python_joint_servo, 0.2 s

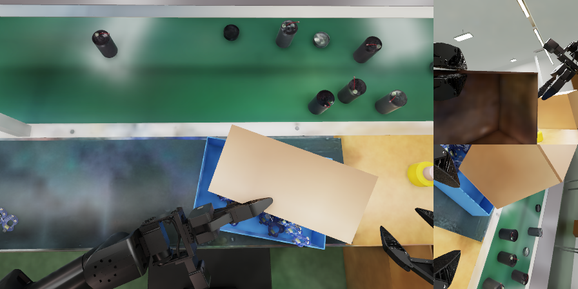R joints 31 -8 -60 -140 -1 42 79, 271 -443 233, 75 31 -59, 40 -91 3, 92. L joints -12 43 -53 -124 -71 -9 11, 309 -121 314, 31 -94 18, 26 -10 -96, 4. Camera 311 -6 865, 21 -2 -98, -1 -100 2
right.servo_j([0.548, -0.147, -1.044, -2.445, -0.011, 0.738, 1.374])
right.gripper.move(0.092)
left.servo_j([-0.217, 0.749, -0.929, -2.156, -1.233, -0.150, 0.190])
left.gripper.move(0.004)

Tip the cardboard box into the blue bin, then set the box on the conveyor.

left.servo_j([-0.252, 0.755, -0.900, -2.214, -1.078, -0.157, 0.011])
left.gripper.move(0.000)
